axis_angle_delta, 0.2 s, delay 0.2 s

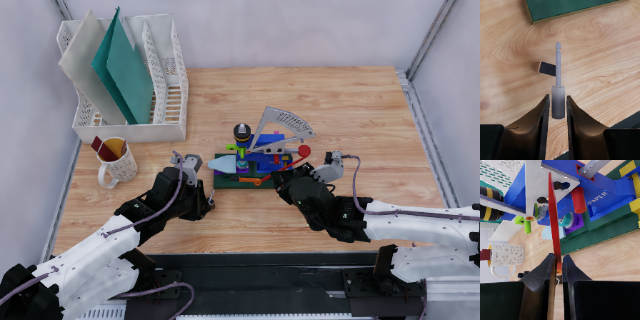R 230 -42 161, 90 25 -35, -14 -61 -78, 6. L 189 148 74, 58 -46 -68, -31 -89 34, 12. Camera -200 51 920, 53 0 -85, -1 -100 -1

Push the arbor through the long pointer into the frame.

right position: 1.7 1.4 1.8; rotation: 0.51 -0.80 -0.33 13.4; gripper: 0.0
left position: 1.5 -9.5 8.5; rotation: -0.90 0.12 0.42 38.7; gripper: 0.0
